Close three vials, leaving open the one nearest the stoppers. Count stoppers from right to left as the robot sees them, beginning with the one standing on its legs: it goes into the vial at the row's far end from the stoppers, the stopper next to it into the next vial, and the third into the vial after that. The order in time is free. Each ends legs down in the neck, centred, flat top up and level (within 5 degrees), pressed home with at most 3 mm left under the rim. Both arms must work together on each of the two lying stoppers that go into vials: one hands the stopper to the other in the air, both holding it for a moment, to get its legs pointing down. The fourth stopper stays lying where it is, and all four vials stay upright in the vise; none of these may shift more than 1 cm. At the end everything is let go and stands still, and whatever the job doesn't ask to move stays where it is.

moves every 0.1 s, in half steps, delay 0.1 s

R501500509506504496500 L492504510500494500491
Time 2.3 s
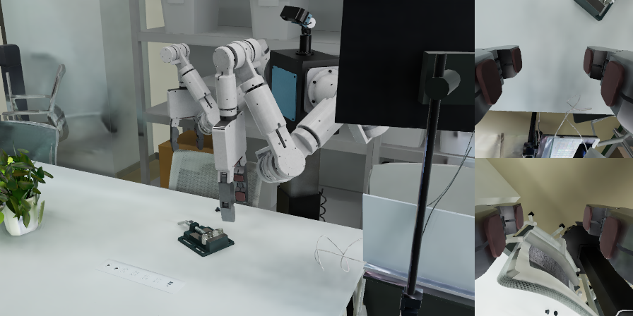C520 R443693808502600502594498535101e476647775 L499665594507600506536492593102e534623578

R502500518510506491500 L485506518497486501491
R502496535523510483500 L473512539497476501493e501490492
R501490549534516476500e480500520 L463516555497468501493e498486493
R491480559543514475500e473496520 L456522561496460500495
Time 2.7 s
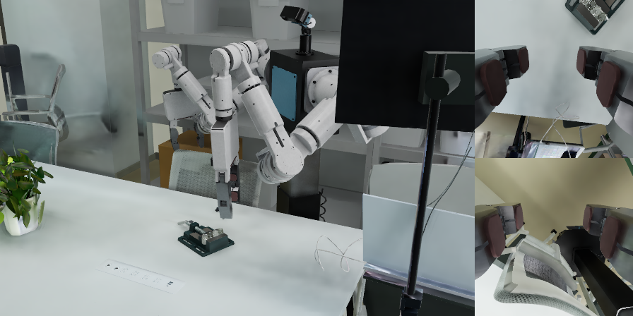C520 R444692815515597518595480524101e474646776 L494668603506600506518493598084e532624581

R483472570552512474500 L446526578496454500492
R465462562556504482500 L443528586496452500496
R448454555555496488500 L443526586495452502492e465502549
R441454540548492492500 L444526584496454500496e466502551
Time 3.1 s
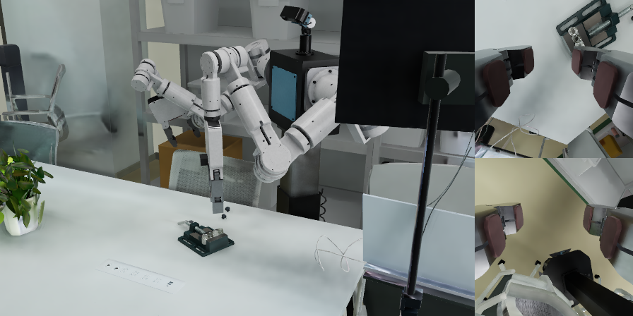C520 R437684828529578555592461507101e470643778 L482674621503600504480497598068e525625591

R441458527542488496500 L444528582496454500494
R455470518529490498500 L450532590497460501500
R469482510515494499500 L455536594497468501500
R483492505506496500500 L459540600497476501491
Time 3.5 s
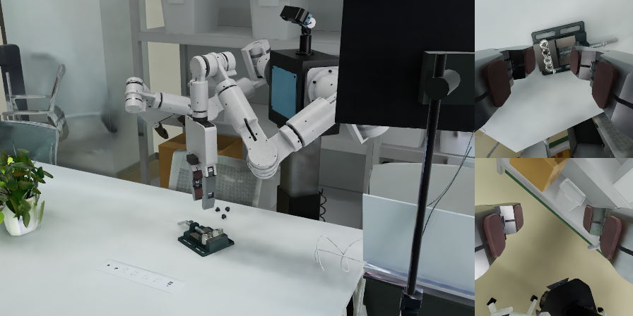C520 R427677833527564572591459503101e468640777 L471680638501600502453499588064e518627603

Re494506511 L464544604497482501491
Re491506512 L468548603498484499500
R497500503 L470550604498488499500
L474556588498490499500
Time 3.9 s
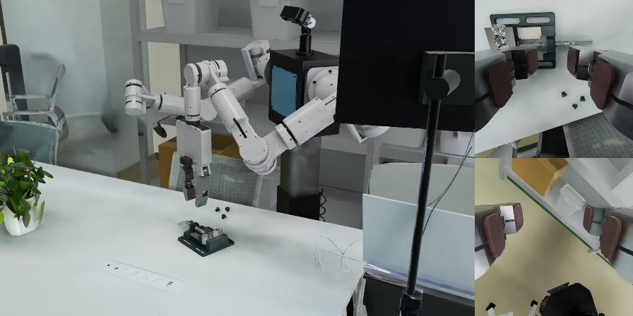C520 R426676833525562574591459503101e467640778 L462692664501600501440500580055e514630620

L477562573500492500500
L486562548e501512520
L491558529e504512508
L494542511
